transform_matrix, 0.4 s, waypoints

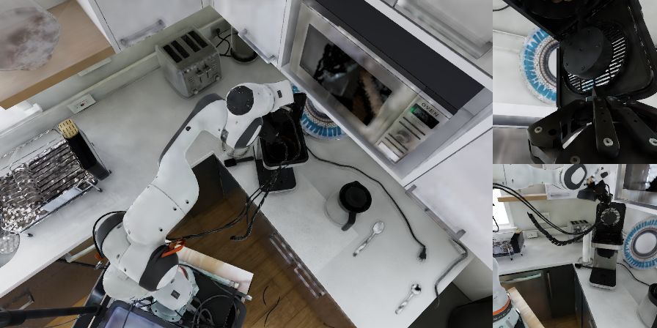R 665 -185 692, 65 -17 -74, 25 97 1, 0. Camera 59 -294 1513, 38 15 -91, 36 -93 0
matrix: -0.716 0.252 0.651 0.665 0.191 0.968 -0.165 -0.185 -0.672 0.006 -0.741 0.692; gripper: 0.000

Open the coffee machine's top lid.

matrix: -0.725 0.265 0.636 0.665 0.197 0.964 -0.177 -0.190 -0.660 -0.003 -0.751 0.690
